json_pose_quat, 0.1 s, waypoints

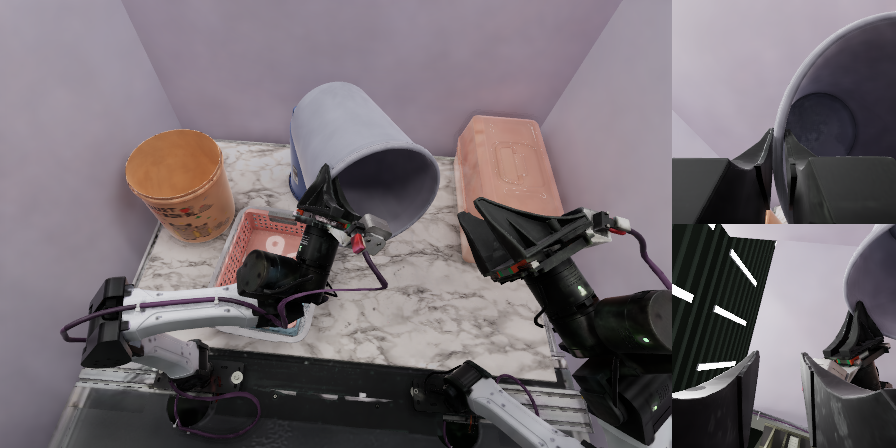R 124 -176 582, 79 54 29, 24 15 -96, 37. L 242 16 494, 84 -24 48, 12 -79 -60, 11. Camera -137 -14 939, 54 3 -84, 8 -100 2
{"right": {"position": [0.124, -0.176, 0.582], "rotation": [0.708, -0.528, 0.277, -0.379], "gripper": 0.037}, "left": {"position": [0.242, 0.016, 0.494], "rotation": [0.208, -0.443, 0.252, -0.835], "gripper": 0.011}}

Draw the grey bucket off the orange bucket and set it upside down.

{"right": {"position": [0.125, -0.173, 0.584], "rotation": [0.712, -0.531, 0.274, -0.370]}, "left": {"position": [0.226, -0.038, 0.460], "rotation": [0.241, -0.350, 0.345, -0.837], "gripper": 0.000}}
